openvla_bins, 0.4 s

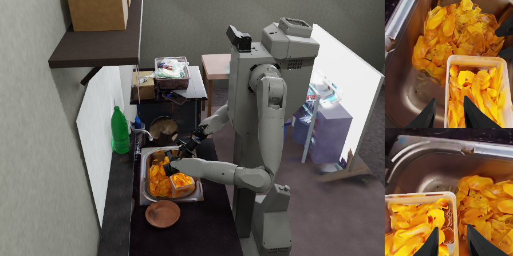R -79 190 2022, -63 76 13, -35 -44 83, 29. L -120 242 1931, -18 28 94, 92 -28 26, 30. Camera 1419, 0 -83 -56

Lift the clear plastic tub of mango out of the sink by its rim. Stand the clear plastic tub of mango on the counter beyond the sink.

128 129 129 128 127 128 84 129 134 137 128 131 128 83
